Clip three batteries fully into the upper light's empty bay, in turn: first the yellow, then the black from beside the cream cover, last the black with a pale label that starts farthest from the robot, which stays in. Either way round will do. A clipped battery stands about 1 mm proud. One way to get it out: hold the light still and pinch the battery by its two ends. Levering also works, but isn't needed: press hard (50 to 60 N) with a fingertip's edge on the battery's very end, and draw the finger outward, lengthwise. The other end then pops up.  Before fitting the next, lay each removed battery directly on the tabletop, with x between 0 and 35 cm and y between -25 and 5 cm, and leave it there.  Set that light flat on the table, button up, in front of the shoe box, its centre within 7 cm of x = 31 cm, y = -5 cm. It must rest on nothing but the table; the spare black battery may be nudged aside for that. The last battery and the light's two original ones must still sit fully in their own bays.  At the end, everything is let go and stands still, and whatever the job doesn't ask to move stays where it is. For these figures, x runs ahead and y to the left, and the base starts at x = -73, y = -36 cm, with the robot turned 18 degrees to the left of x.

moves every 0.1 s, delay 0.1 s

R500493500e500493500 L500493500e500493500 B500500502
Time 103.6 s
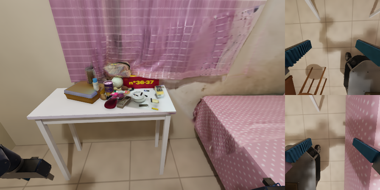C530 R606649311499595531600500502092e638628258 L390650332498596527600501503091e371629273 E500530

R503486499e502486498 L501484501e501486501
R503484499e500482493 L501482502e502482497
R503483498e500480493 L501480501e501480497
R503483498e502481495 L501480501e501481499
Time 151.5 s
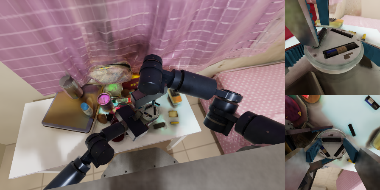C560 R507659325499600500588501548032e569599303 L510666321574538555560499420091e416633218 E490560

R500503500500500500494
R500505500
R500506500
R500507500
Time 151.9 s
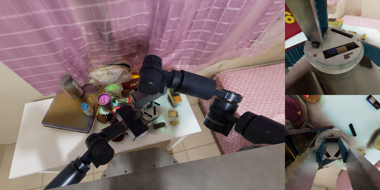C560 R506660325499600499588501548027e569600302 L510666321574538555560499420091e416633218 E490560

R499504500
R499500499
R500496500
R501493500
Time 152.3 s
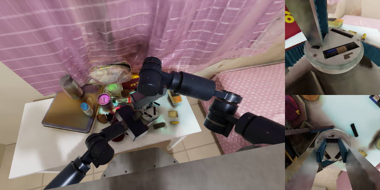C560 R506661324499600499588501548027e569600302 L510666321574538555560499420091e416633218 E490560

R500494500500500500522e497501498
R500496500500500500522e496501497
R500498499500500500506
hold
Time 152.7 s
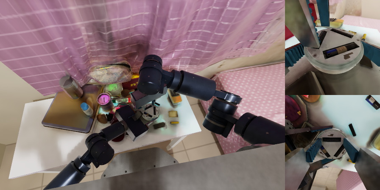C560 R507659325499600499588501548049e569600302 L510666321574538555560499420091e416633218 E490560

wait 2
R499503500
R498506500500500499500
R499506500
R499504500
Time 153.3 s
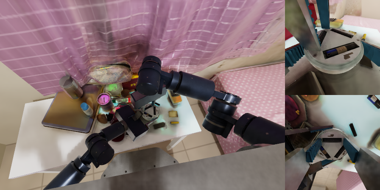C560 R506661325500600499588500548049e568600301 L510666321574538555560499420091e416633218 E490560

R500503500
R500503500
hold
hold
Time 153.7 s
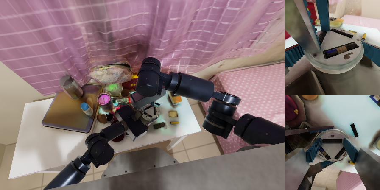C560 R506662325500600499588500548049e568601301 L510666321574538555560499420091e416633218 E490560

hold
hold
R500500500500500499481
R500500500500500499481
R500500500500501500488
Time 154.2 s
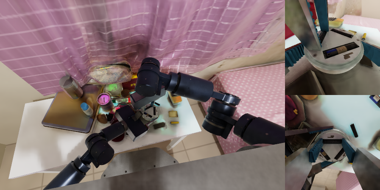C560 R506662325501600499588500548043e568600301 L510666321574539555560499420091e416633218 E490560

R500500501500501500488
R500500500500500500488
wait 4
R500496500
R500492500
R500488500
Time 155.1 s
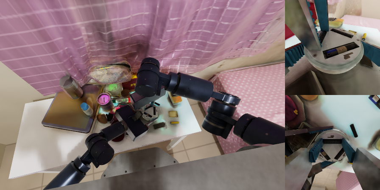C560 R506661325501600500588499548043e568600301 L510666321574538555560499420091e416633218 E490560

R499485500
R511484502501502500490
R524483504501504500490
R541492506500506500490
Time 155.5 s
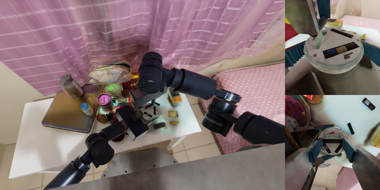C560 R508654324500600500588500547043e570600302 L510665321574538555560499420091e416633218 E490560

R552500507500508500490
R557503508500509500490
R557503508500509500490
R556503508500509499490
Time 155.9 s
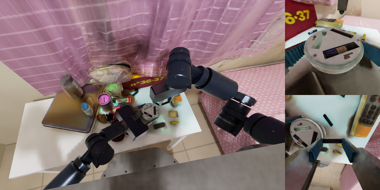C560 R533654327499600500594501535043e589607302 L510665321574538555560499420091e416633218 E490560

R556503508500509499490
R546512506500507500490
R536521505500505500490
R520529502500503500490
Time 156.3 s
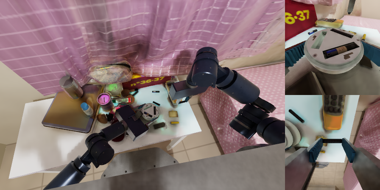C560 R552658330500600500597500525043e603611299 L510665321574538555560499420091e416633218 E490560

R506534500
R501526500
R501518500
R501512500
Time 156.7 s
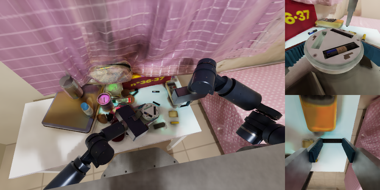C560 R555669330499600500597500523043e609614294 L510665321574538555560499420091e416633218 E490560

R500508500
R500504500
hold
R500500500500500500514
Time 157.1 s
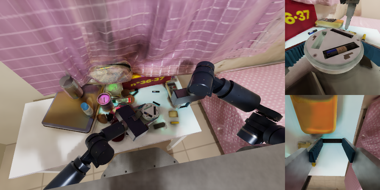C560 R555672330500600500597500523043e609615293 L510665321574538555560499420091e416633218 E490560

R500500500500500499514
hold
hold
hold
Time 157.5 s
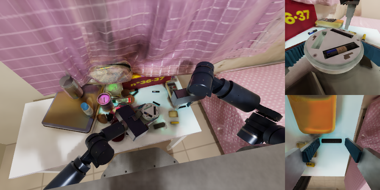C560 R555673330500600500597500523056e609615293 L510665321574538555560499420091e416633218 E490560

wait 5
R500491500
R500483500
R493473505501501501500
R486465508503503501500
R470477518506506501500
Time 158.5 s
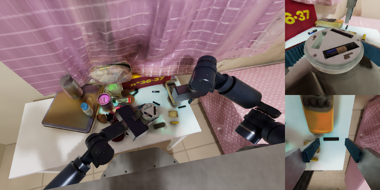C560 R554664332501600502598499521056e606612296 L510665321574538555560499420091e416633218 E490560

R456492526509508501500
R452497528510508501500
R452498528510508501500
R454498526510508501506
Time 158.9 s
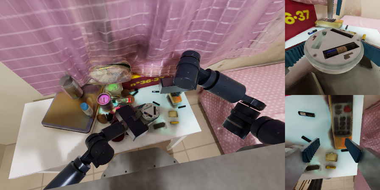C560 R537660343501599514600498509056e592608301 L510665321574538555560499420091e416633218 E490560

R456499525509508502506
R469506519506505501500
R482513513504503500500
R492514507
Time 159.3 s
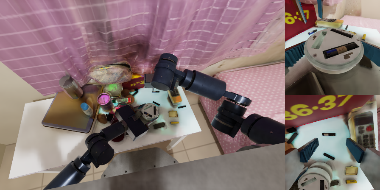C560 R521662353501597525600499499062e580605302 L510665321574538555560499420091e416633218 E490560

R497513503
R500507502
hold
hold
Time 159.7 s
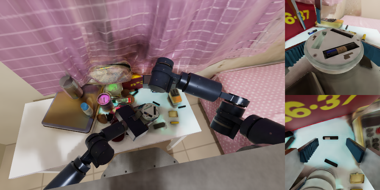C560 R520666354502596526600499497062e578605301 L510665321574538555560499420091e416633218 E490560

hold
R498506501500499501500
R497512502
R498513502499499500494
R498511502499499500494
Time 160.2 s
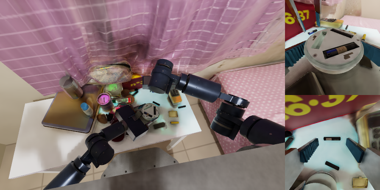C560 R520669355501596526600500498060e578605301 L510665321574538555560499420091e416633218 E490560

R499508502
R500507502
R500504501
hold
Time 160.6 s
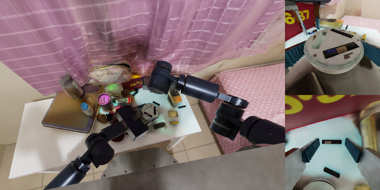C560 R520673356501596526600500499057e578606301 L510665321574538555560499420091e416633218 E490560

R499500499500500500473
R499500499500500500473
R500499500500500500488
R500500500500500500488
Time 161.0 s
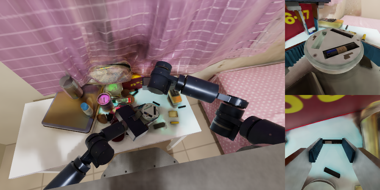C560 R519673356501596526600500499043e578606301 L510665321574538555560499420091e416633218 E490560

R500500500500500500488
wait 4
R500492498
R500484496
R500471493499498500490
R501460490499497499490
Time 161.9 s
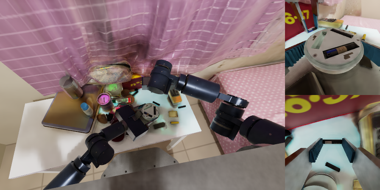C560 R519668354500597526600500500043e577605301 L510665321574538555560499420091e416633218 E490560

R497457482497493499490
R492457474495489499490
R484474463491483498490
R477492454488477497490
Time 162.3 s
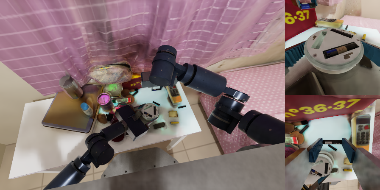C560 R516651345499598519599498514043e575600304 L510665321574538555560499420091e416633218 E490560

R478498456488478497490
R480499462490480497490
R487506475493487498490e484500492
R493514486496494499490e492505491
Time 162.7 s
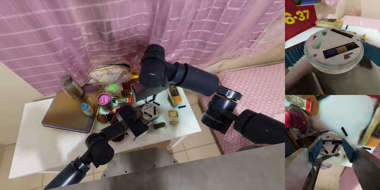C560 R507651328500600502590499544043e568597303 L510665321574538555560499420091e416633218 E490560

R497515493498497500490
R499513499
R500507500
hold
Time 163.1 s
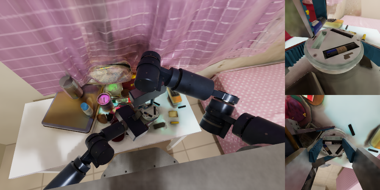C560 R505656324500600499588501548043e566599301 L510665321574538555560499420091e416633218 E490560

hold
hold
R501504502501501500490
R502508503
R501509502
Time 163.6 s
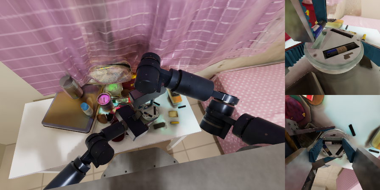C560 R505657325500600500588500548043e566600301 L510665321574538555560499420091e416633218 E490560

R501508501
R501507500
R500506500
R500503500
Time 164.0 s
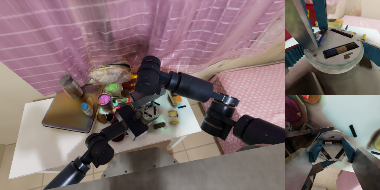C560 R506661325500600500588500548043e567601300 L510666321574538555560499420091e416633218 E490560

hold
R500499500500500499514
R500499500500500499506
R500497500
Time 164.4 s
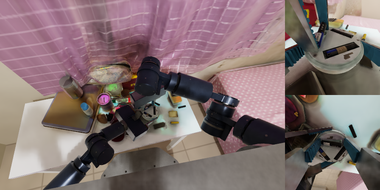C560 R506661326501600500588499547051e567601300 L510666321574538555560499420091e416633218 E490560

R500494499
R501494499
R501494499
R500497500500500500477
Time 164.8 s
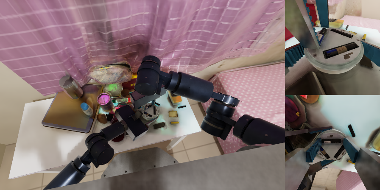C560 R507659325501600500588499548049e567601300 L510665321574538555560499420091e416633218 E490560

R500500500500500500477
R500503500500500500494
R500505500
R500506500
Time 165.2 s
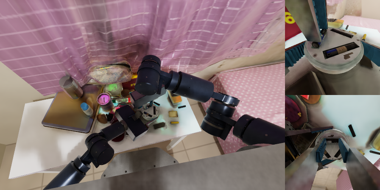C560 R506660325500600500588500548028e567601300 L510665321574538555560499420091e416633218 E490560

R500506500
R500503500
hold
R500497500
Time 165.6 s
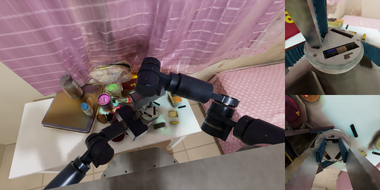C560 R506661325500600500588500548028e567601300 L510666321574538555560499420091e416633218 E490560

R500494500
R501494500500500499522
R501495500500500499522
R500498500500500500506
hold
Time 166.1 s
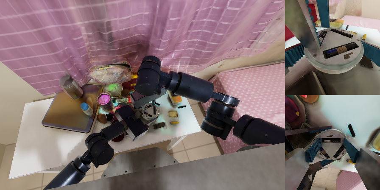C560 R507660325501600500588499548050e567601300 L510665321574538555560499420091e416633218 E490560

hold
hold
R500491500
R500484500
R506477500501500501500
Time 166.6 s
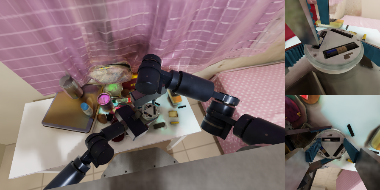C560 R507657326501600500588499548050e568601301 L510665321574538555560499420091e416633218 E490560

R512472501502500503500
R524475501503499506516
R536479502505498508516
R539480502505498508515 L500493500
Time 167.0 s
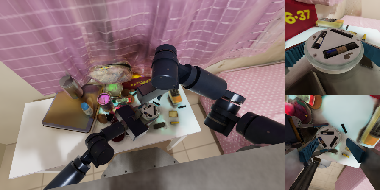C560 R516645325491599505586505550066e577603302 L510665321574538555560499420091e416633218 E490560

R539480501505499509512 L500485500
R532477500505499509517 L500477501499499499490
R525475500505498509514 L500472500498499498490
R513473498505498508500e524496506 L500474501491495489490
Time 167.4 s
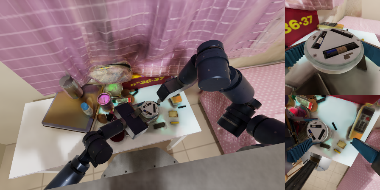C560 R528636325479597512584512552091e591608302 L509658322574538556561498420091e418633217 E490560

R503473497504498507500e516491509 L501477502484491481490
R496476498504498507500 L501481502480489476490
R492478498503499506500 L500484502477488472490e509497490
R490480497502499504500 L500485502476488472490e507497492
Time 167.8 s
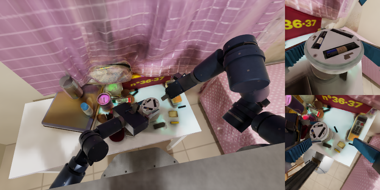C560 R530624324468593518582518555092e596605304 L510648322577528557563452439091e425631213 E490560

R489480497502499504500e498487511 L500486502477489472490
R488480497503499505500e501486511 L500486502476490471490
R488481497503499504500 L500485503476491471490
R488481497502499504500 L500485503476492471490e506497495
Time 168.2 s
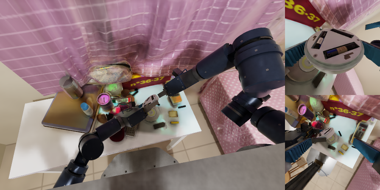C560 R525616323461590521580521557092e594601308 L510642324577517561540412474091e429629209 E490560

R488480497503499504500 L500485503476493471490e501499497
R488481497503499504500 L500486502477494471490
R487482496502499505500 L500484502477495470490
R488494498501499504500 L499485503477496470490e499500499
